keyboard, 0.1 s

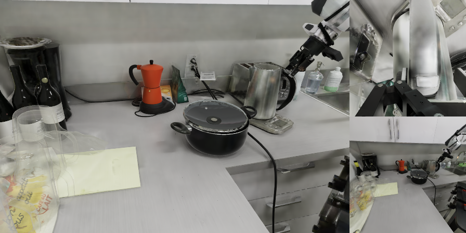R 499 288 978, -52 85 4, -12 -3 -99, 67. Camera 515, 1 46 89, 100 -2 0

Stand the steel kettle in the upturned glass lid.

> a2 f4 x1
